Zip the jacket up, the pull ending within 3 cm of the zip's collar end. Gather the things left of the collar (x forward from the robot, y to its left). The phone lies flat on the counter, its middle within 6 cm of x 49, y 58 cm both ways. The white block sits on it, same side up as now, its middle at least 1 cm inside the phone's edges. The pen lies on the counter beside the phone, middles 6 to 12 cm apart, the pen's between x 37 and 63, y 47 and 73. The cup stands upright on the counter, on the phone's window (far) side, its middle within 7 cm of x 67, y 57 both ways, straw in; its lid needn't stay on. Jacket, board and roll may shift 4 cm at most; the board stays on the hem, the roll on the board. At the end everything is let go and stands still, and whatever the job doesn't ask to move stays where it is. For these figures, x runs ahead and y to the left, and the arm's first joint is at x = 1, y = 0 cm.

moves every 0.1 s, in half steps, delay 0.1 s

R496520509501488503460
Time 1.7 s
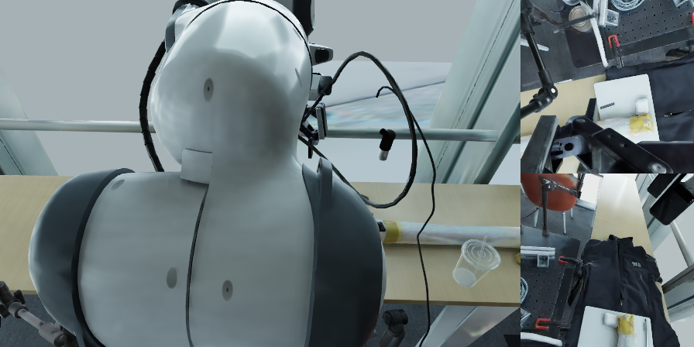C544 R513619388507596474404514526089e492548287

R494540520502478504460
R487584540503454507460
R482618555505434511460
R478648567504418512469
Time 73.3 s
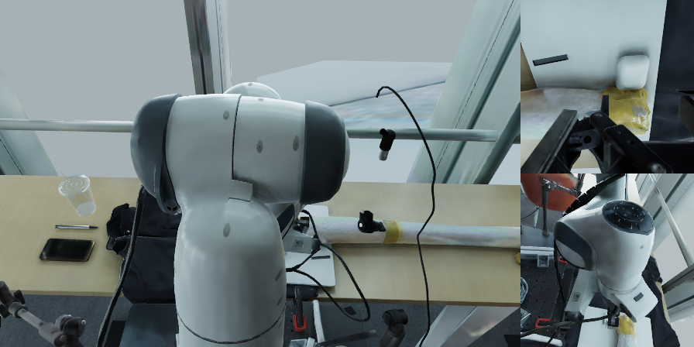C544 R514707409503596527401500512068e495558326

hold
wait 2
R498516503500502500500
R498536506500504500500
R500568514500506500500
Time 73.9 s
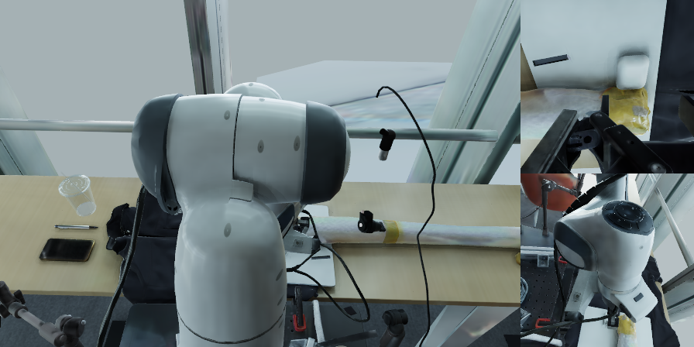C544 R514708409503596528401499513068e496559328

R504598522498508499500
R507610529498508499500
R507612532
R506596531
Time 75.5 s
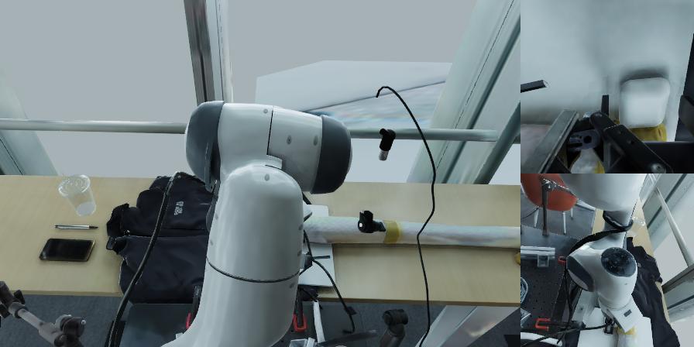C544 R515732414505596527401500517068e503576348

R501504503500500500460
R499502502500500500460
R499500502500502500460
R498498499500502500460
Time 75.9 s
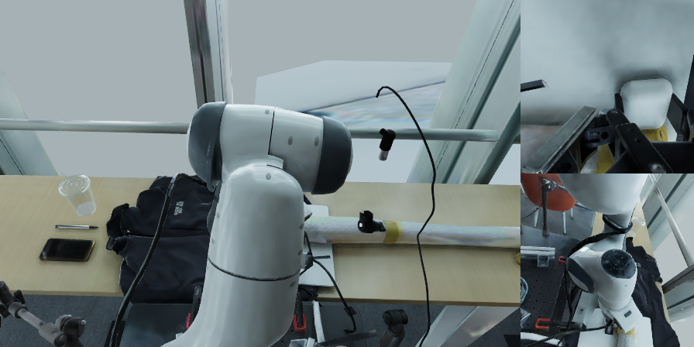C544 R515732415505596527401500516045e503576348

R498500499500502500460
R498490496500502500460
R497482493
R495456487
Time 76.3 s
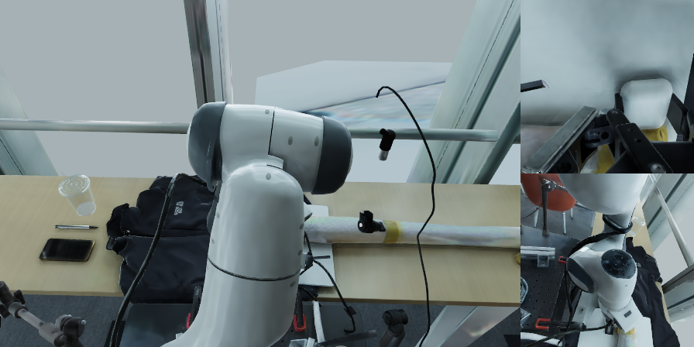C544 R515732415505596527401500517045e503576348

R490428479
R461388469
R428356456
R393366459498472503490
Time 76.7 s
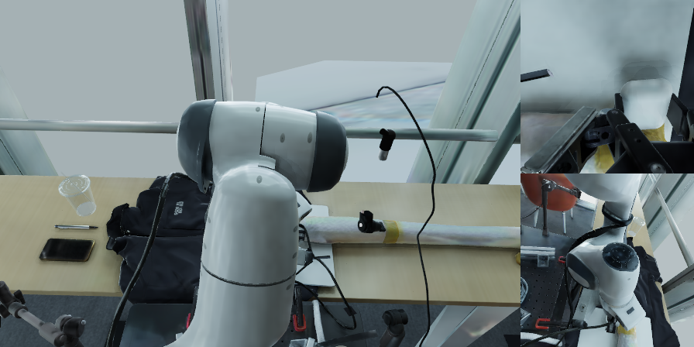C544 R514724415507596528401502516045e498570343

R364388461498446506490
R341426464496428507490
R340454469494418501490
R332470477496414499490
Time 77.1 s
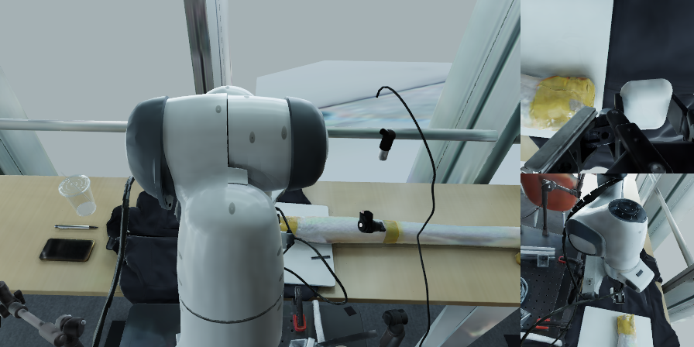C544 R492712414498596529400500492045e491562332

R320478484496412499490
R316480489496410499490
R320478498496410499490
R322478505497410498490
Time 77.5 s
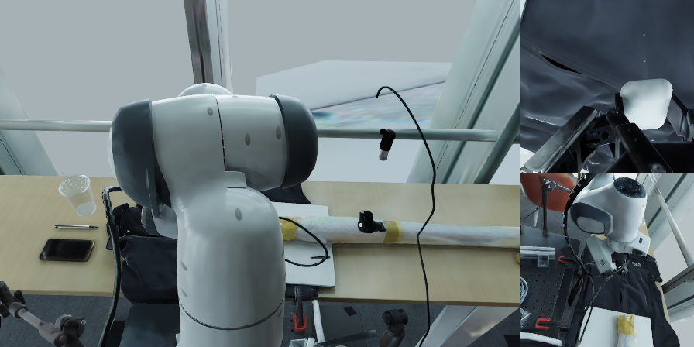C544 R463709412485596525414500450045e488560330

R320482508497412498490
R316490511497408498490
R311496512497406498490
R316502515496402499490
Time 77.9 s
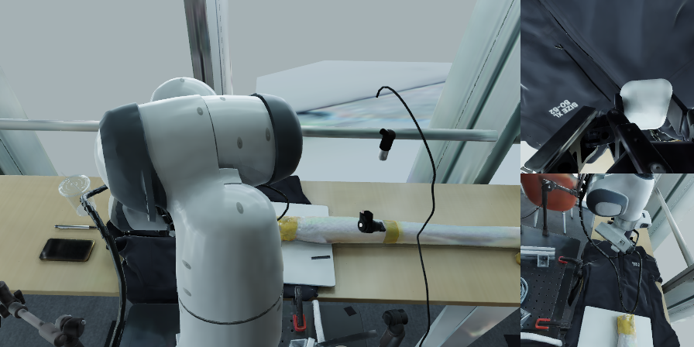C544 R435705413477596516445501417045e484562332

R322506517496400499490
R321510521496424499490
R317512523497448501490
R308518522497470501490
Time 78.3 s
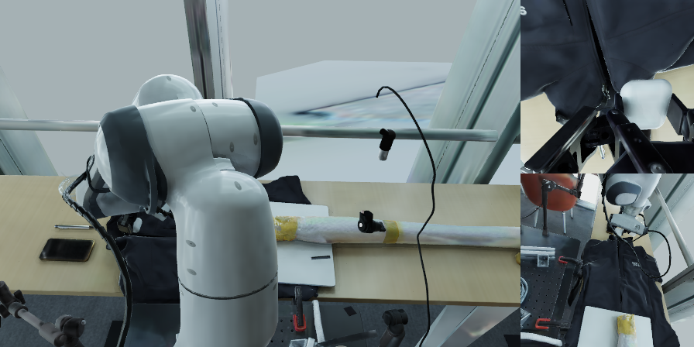C544 R405704415472596505487501401045e478570340

R303522519497482498490
R304528522495492497490
R305530527496496495490
R318556529
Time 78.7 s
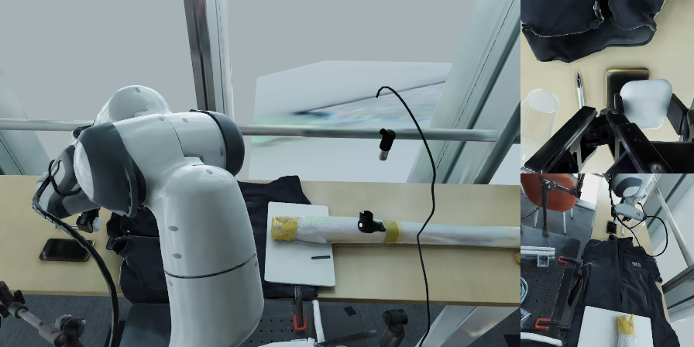C544 R379706416471596502494501400045e467579346

R331578528
R379606522
R420622518
R461612515
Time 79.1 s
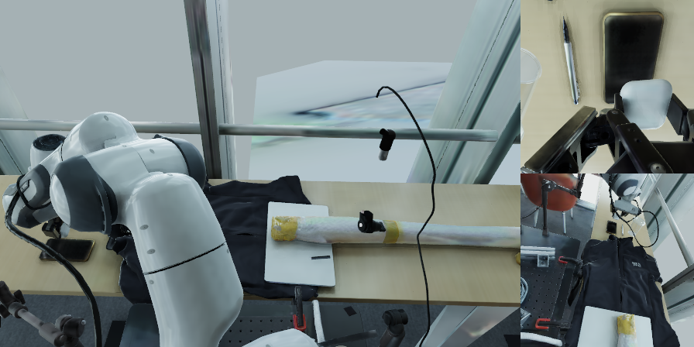C544 R356716417471596501495500400045e453595350

R483590515
R490560515
R490540510
R488524507
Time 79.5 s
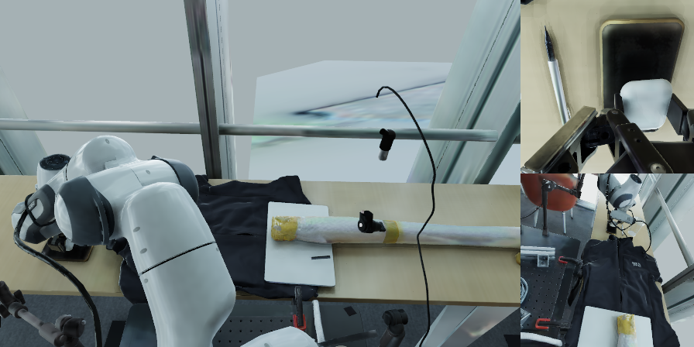C544 R355732417472596500494498400045e449607353

R488516504
R488510504
R488508504
R489504505
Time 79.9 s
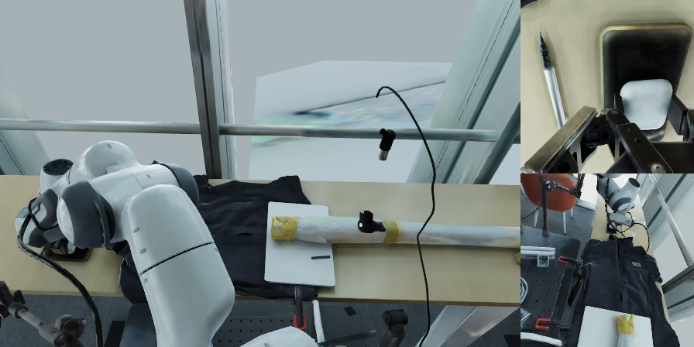C544 R355735417472596500494498400045e449610354

R491500503
R491498503
R491496503
R491496503
R491496503
R492496502
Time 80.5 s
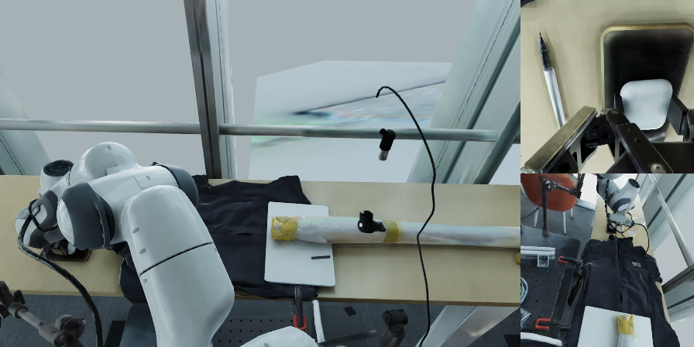C544 R354736418472596500494498400045e448611353

R494498501
hold
hold
hold
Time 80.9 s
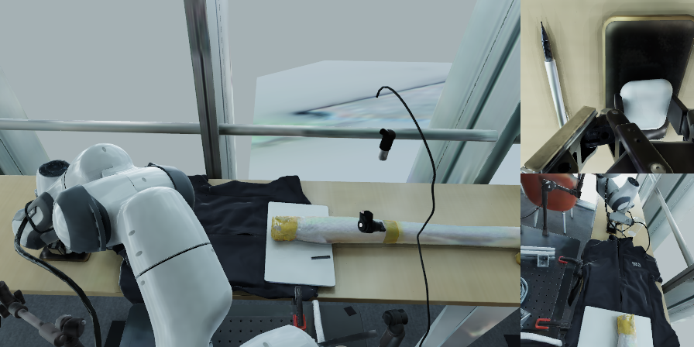C544 R353735418473596501495500400045e447611353

hold
hold
hold
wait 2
R499498497499500502524
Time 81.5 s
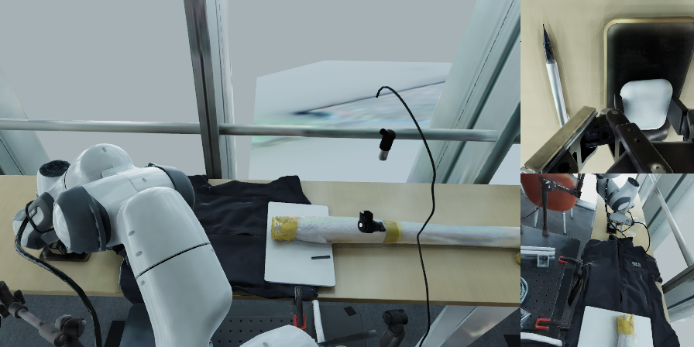C544 R353736418473596501495500400045e447611353

R499498497499500502524
R502490497499500502540
R504482498499500502536
R511458498499500502527
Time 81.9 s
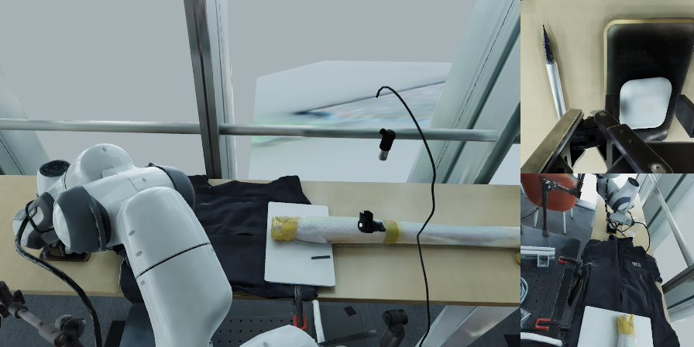C544 R354736418473596501495500400066e447611353

R518436495500500500518
R530398491498500499509
R545368484
R552360477
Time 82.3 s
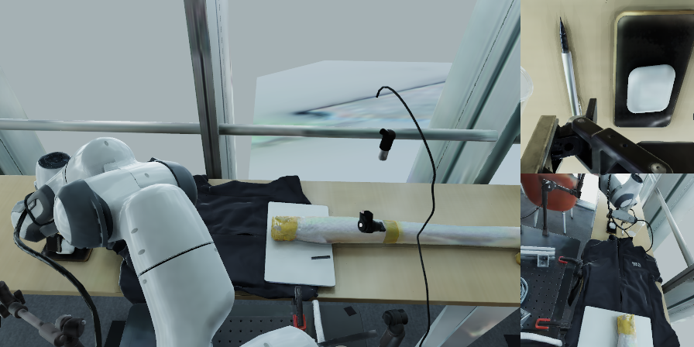C544 R354728421472596502494501400089e449606353

R558364472
R554394467
R546424464
R535458463
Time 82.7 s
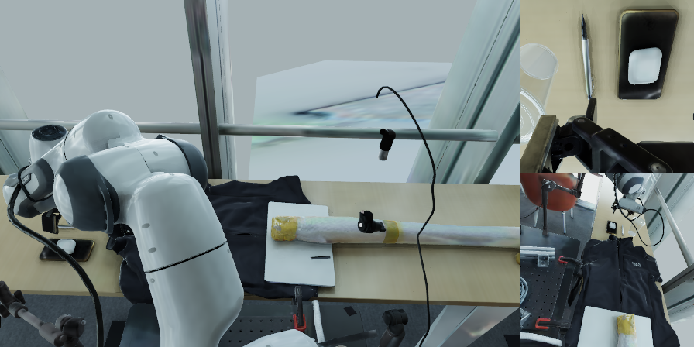C544 R359708422472596502494501400089e455593350

R525482466
R520494470
R515496474
R516494477
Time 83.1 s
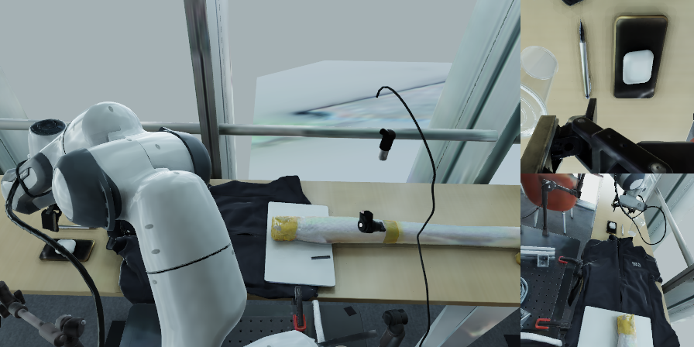C544 R360706420473596502495501400089e457589349

R513492480
R512492482
R509494487
R504496493
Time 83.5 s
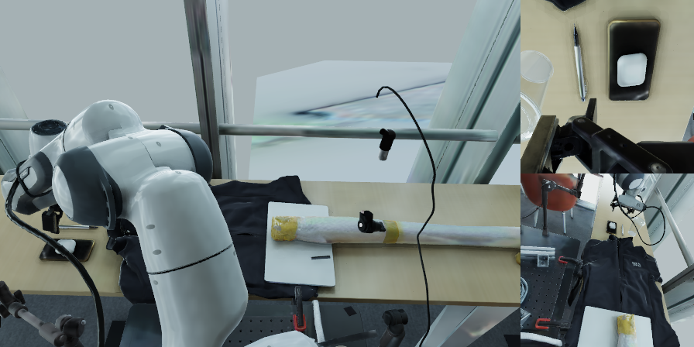C544 R362706418473596501494499400089e457588348

hold
hold
R495504504
R495504504
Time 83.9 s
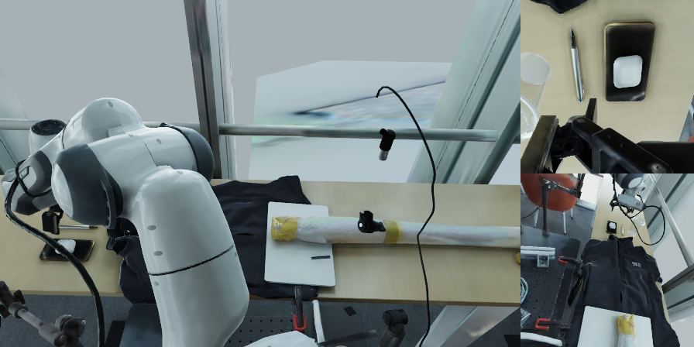C544 R363705417474596501494499400089e458586348

R497504505
R497502505
R498504503
R496504502
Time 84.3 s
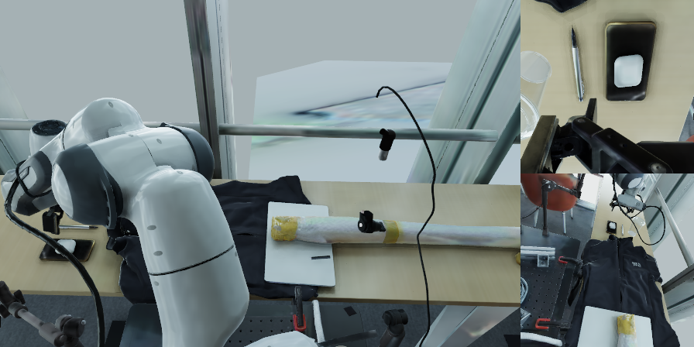C544 R363705417473596501495499400089e458586348

R496504502
R496504502
R496504502
R496504502
R496502502
R496502502
R496500502
R496498502
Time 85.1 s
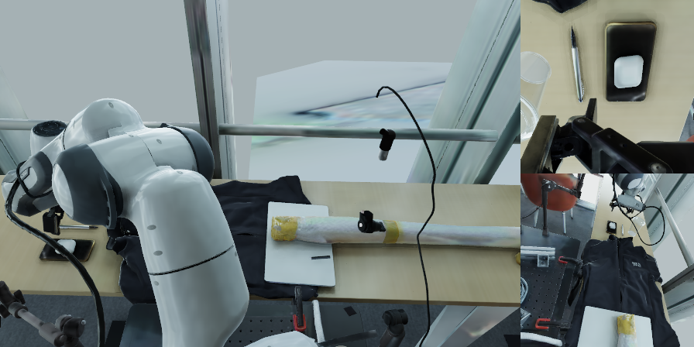C544 R362705417473596501495499400089e458587348

R498498503
R498498503
hold
hold
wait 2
